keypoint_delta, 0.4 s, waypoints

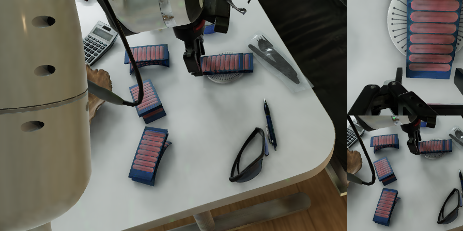R -112 691 669, 0 100 -1, -13 0 -99, 70. Camera 717, -21 78 59, 97 25 0

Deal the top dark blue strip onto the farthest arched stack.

R500500500499500493500500508
